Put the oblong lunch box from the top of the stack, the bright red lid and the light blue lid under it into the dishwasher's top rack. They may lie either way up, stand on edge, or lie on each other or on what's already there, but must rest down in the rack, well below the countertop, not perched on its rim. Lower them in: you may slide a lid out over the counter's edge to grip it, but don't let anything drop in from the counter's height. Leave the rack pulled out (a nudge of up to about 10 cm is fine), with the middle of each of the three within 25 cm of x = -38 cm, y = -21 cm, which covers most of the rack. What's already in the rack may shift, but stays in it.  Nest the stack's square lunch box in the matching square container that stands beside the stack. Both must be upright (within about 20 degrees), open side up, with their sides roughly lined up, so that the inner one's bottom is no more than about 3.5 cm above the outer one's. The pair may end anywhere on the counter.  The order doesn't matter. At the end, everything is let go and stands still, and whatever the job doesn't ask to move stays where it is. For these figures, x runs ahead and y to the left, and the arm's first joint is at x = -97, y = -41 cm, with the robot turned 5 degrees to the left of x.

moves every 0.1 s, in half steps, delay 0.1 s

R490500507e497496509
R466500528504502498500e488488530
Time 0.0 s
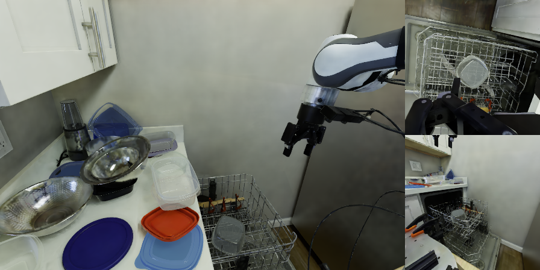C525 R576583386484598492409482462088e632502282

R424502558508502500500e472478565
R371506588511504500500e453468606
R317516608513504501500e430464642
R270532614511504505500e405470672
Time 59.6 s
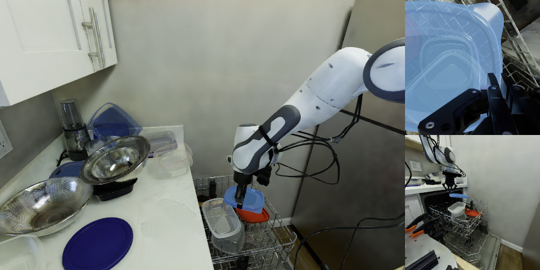C525 R543656407499599488463488408009e598511347

R541556547499472504492
R543558551499470504492
R549562559499466504492
R540556554499472501492
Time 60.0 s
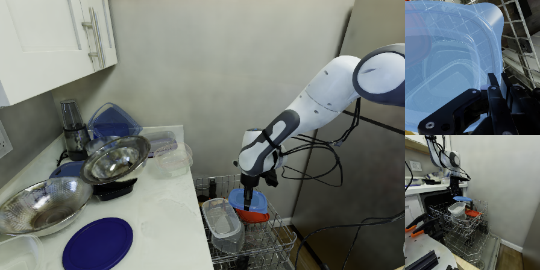C525 R551662411498599486476486404009e600514353

R543560557499470501492
R544562558500468503492
R550566563499464504492
R543558557500470503492
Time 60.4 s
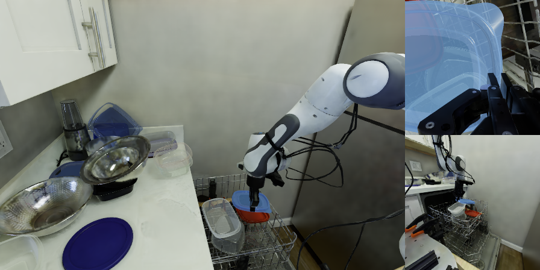C525 R560669416499599484490484402009e602518359

R544564558499470501492
R544568558499468501492
R549574562499466504492
R540564554499472501492
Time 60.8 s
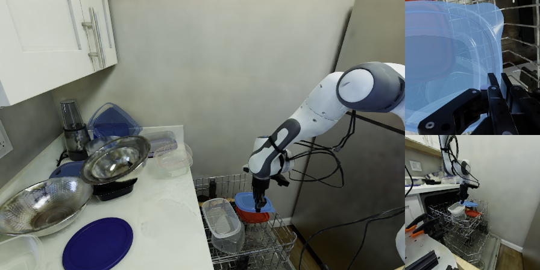C525 R568676422499598482504482402009e605523366

R530578547499480501492
R517592538500484500492
R508608532501486501492
R504594528503490500492
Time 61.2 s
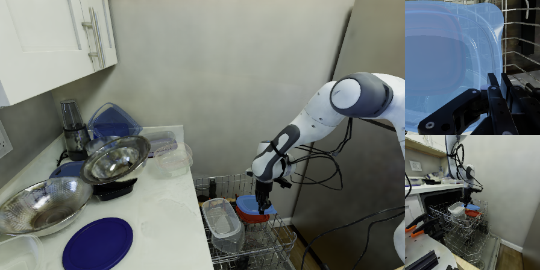C525 R573685426499598481513481403009e607530372

R502590524501492499492
R499582524501494499492
R498566523503494497492
R498552523504496498492
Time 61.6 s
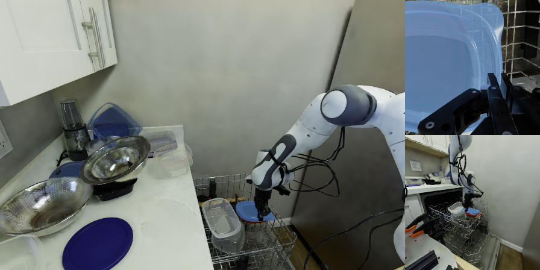C525 R574695426499598480515480403009e607537377

R499538521503496497492
R499526521503496497492
R499520518504494496515
R501516517504494496515
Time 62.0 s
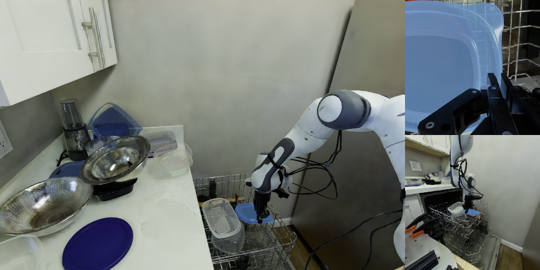C525 R573699427498598480515480403009e607541379

R500516514503494497514
R500516514503496497505
R499516513
R500514508
